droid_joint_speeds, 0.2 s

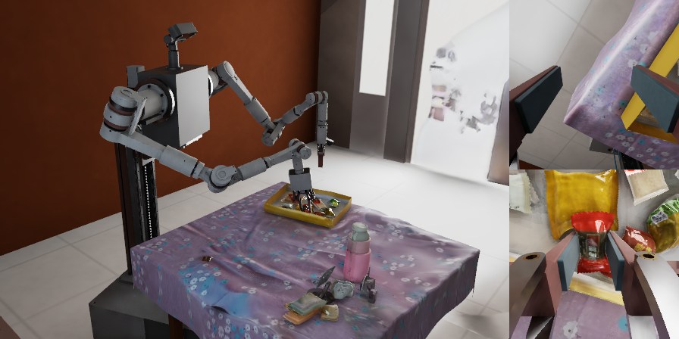R joints 153 -104 -137 -49 46 87 -57, 519 115 48, 8 32 -94, 96 21 16, 26. L joints -121 -68 116 -107 -38 124 -50, 509 416 142, 0 1 -100, 23 -97 -1, 67. Camera 949 -1676 884, -32 88 -34, 94 34 0

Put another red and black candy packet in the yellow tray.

[-0.04, -0.03, 0.12, 0.01, -0.13, 0.03, -0.06, 0.71, 0.00, 0.00, 0.00, 0.00, 0.00, 0.00, 0.00, 0.13]
